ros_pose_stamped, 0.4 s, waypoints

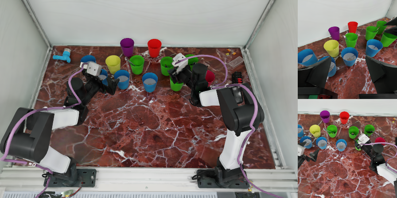R 483 -121 132, 81 58 -14, -59 74 -33, 45. L 402 170 174, 87 -49 -3, -49 -87 1, 90. Camera -170 -6 923, 52 0 -86, 1 -100 1
right_pose: {position: {x: 0.4833, y: -0.1205, z: 0.1323}, orientation: {x: -0.348, y: 0.670, z: 0.093, w: 0.649}}
right_gripper: {position: 0.0452}
left_pose: {position: {x: 0.4025, y: 0.1703, z: 0.1743}, orientation: {x: 0.696, y: -0.180, z: 0.671, w: 0.179}}
left_gripper: {position: 0.0904}

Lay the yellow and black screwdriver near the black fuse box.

right_pose: {position: {x: 0.5232, y: -0.0935, z: 0.1206}, orientation: {x: -0.355, y: 0.662, z: 0.097, w: 0.653}}
right_gripper: {position: 0.0443}
